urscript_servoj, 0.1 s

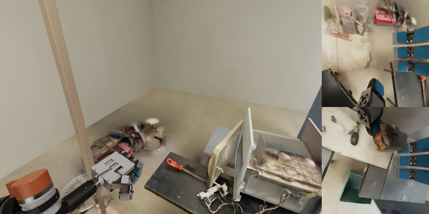R joints 118 -57 79 62 -1 -6 -145, 604 -734 65, 1 7 -100, -72 69 4, 58, tips -99 -58 141, -113 -131 143, -86 -147 140, -58 -161 136. L joints -144 -71 -18 108 13 -52 120, 534 130 113, 5 9 -99, 100 -2 5, 41, tips -100 64 136, -102 120 137, -74 133 135, -44 142 127. Torso joints 499. Base. Camera 117 0 675, 90 1 -43, 1 -100 1
servoj([2.0636, -0.9943, 1.3834, 1.0797, -0.0137, -0.1006, -2.5355]) # right
rq_move(150) # right
set_thumb([-0.099, -0.058, 0.141]) # right
set_index([-0.113, -0.131, 0.143]) # right
set_middle([-0.086, -0.147, 0.140]) # right
set_ring([-0.058, -0.161, 0.136]) # right
servoj([-2.5052, -1.2424, -0.3131, 1.8853, 0.2252, -0.9092, 2.1031]) # left
rq_move(183) # left
set_thumb([-0.100, 0.064, 0.136]) # left
set_index([-0.102, 0.120, 0.137]) # left
set_middle([-0.074, 0.133, 0.135]) # left
set_ring([-0.044, 0.142, 0.127]) # left
set_torso([0.499])
set_base([0.000, 0.000, 0.0000])

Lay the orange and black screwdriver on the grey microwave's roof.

servoj([2.0636, -0.9937, 1.3827, 1.0806, -0.0137, -0.1008, -2.5355]) # right
rq_move(146) # right
set_thumb([-0.100, 0.065, 0.136]) # left
set_middle([-0.073, 0.133, 0.134]) # left
set_ring([-0.043, 0.141, 0.127]) # left
set_base([0.000, 0.000, 0.0006])
